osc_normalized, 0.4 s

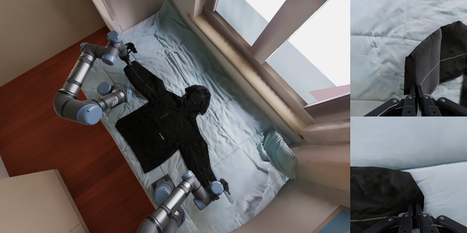R 322 -657 140, -4 -34 -94, -14 -93 35, 9. L 266 539 286, -1 3 -100, 18 -98 -3, 8. Camera 247 -220 1318, 11 18 -98, 86 -52 0

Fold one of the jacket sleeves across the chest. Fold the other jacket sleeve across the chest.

[0.002, -0.002, 0.002, -0.003, -0.003, 0.000, 1.00, 0.111, -0.657, 0.287, 0.070, 0.002, 0.012, 1.00]
